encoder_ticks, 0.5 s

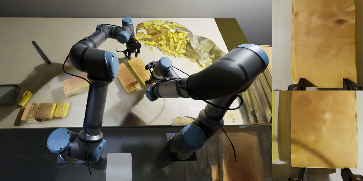R joints -55 -100 -137 -19 90 6, 446 -173 24, 22 13 -97, 49 -87 0, 58. L joints -104 -141 -59 -79 80 137, 684 -41 26, -22 -12 -97, -49 87 0, 58. Camera -187 -28 988, 51 -3 -86, -2 -100 2
1426,907,490,1832,3068,2113,58,860,443,1374,1152,2959,3605,58

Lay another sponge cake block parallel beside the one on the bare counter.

1425,902,488,1838,3066,2113,58,860,438,1372,1154,2960,3604,58
